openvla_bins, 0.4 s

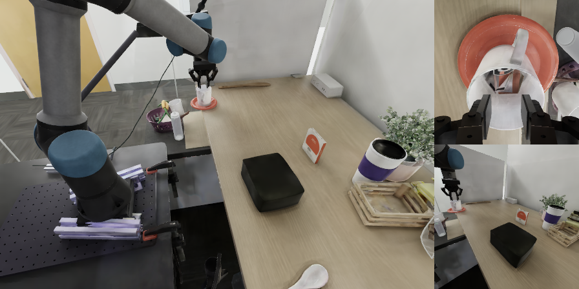R -64 -287 1025, -3 60 80, -99 10 -11, 27. Camera 577, 0 -75 -67

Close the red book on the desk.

128 125 124 128 128 128 111
